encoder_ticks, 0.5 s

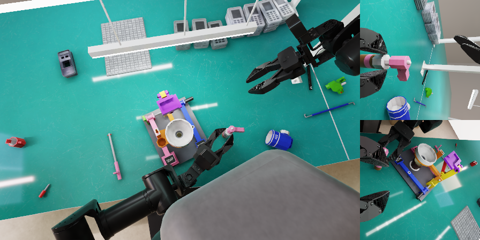R joints -59 -71 61 -98 -49 37 70, 413 -245 222, -8 73 -67, 89 -25 -37, 46. L joints -14 31 -76 -107 23 4 19, 292 -164 84, 55 -80 -26, -82 -57 0, 29. Camera 168 51 861, 27 -6 -96, -21 -98 0
1378,1237,2742,933,1489,2473,2841,46,1884,2403,1184,831,2310,2094,2264,29

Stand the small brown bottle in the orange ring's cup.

1378,1237,2742,933,1489,2473,2841,46,1879,2414,1188,790,2318,2120,2274,0
